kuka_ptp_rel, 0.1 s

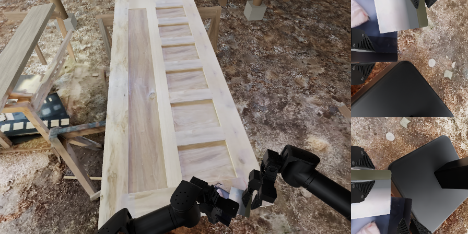R joints -44 -62 62 -93 -3 -31 98, 300 -261 54, -43 15 -89, 48 87 -9, 20. L joints -47 16 -75 -102 -21 38 -83, 277 -114 25, -24 -30 -92, -77 64 -1, 20. Camera 217 75 943, 54 -7 -84, -14 -99 0

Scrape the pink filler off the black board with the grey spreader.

R: PTP_REL {A1 -0.14, A2 0.59, A3 0.20, A4 0.70, A5 0.28, A6 -0.19, A7 0.25}
R: GRIP(0.0)
L: PTP_REL {A1 -0.90, A2 0.09, A3 -1.02, A4 0.16, A5 1.65, A6 0.25, A7 1.30}
L: GRIP(0.0)
